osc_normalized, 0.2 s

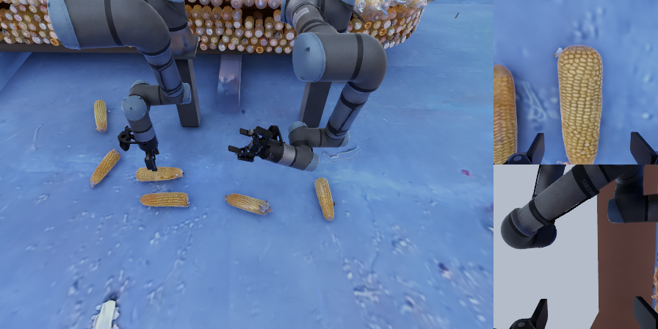R -457 61 367, -5 90 43, -2 43 -90, 87. L -347 399 102, 0 0 -100, 99 10 0, 87. Camera -1083 25 1047, 61 -1 -79, 0 -100 1

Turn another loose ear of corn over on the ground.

[0.000, 0.000, 0.000, 0.000, 0.000, 0.000, -0.99, -0.309, -0.139, -0.037, 0.000, -0.002, -0.056, -0.99]
